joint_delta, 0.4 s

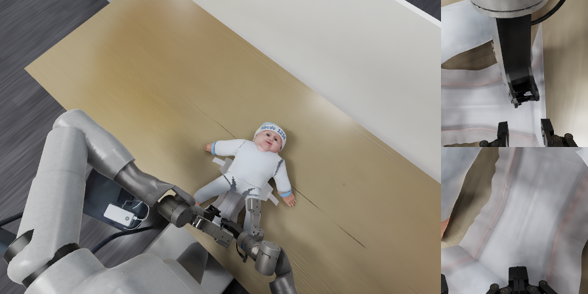R joints 24 38 -71 -99 86 42 -14, 235 24 15, -4 62 -78, 47 -68 -56, 0. L joints -54 52 103 -131 -53 51 14, 215 48 85, 17 -40 -90, -98 -18 -10, 33. Camera 246 53 937, 21 18 -96, 67 -74 0

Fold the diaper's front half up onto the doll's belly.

R500501498501502506495500 L438519525506471508446489
